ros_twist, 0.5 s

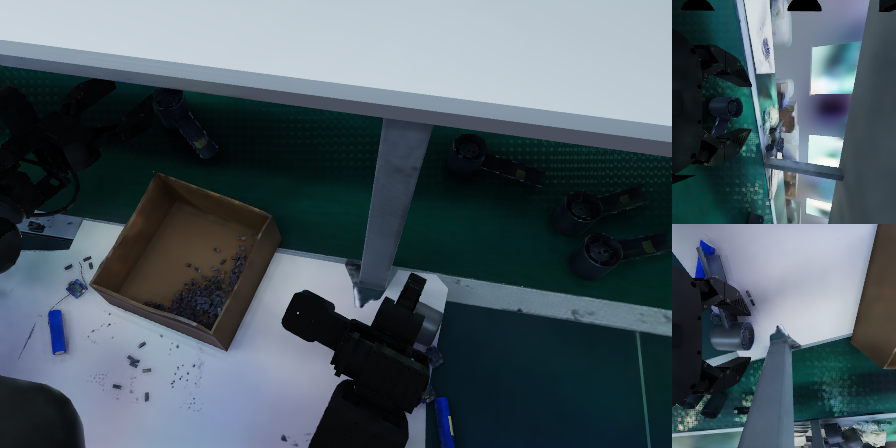R 350 -244 38, 47 -13 -87, 83 -27 49, 82. L 633 251 129, 93 -32 -18, -33 -94 0, 82. Camera 120 -183 770, 45 8 -89, 17 -99 0

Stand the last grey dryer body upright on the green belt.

right_twist: {linear: {x: 0.005, y: -0.001, z: -0.009}, angular: {x: 0.00, y: 0.00, z: 0.00}}
right_gripper: {position: 0.082}
left_twist: {linear: {x: 0.000, y: 0.000, z: 0.000}, angular: {x: 0.00, y: 0.00, z: 0.00}}
left_gripper: {position: 0.082}
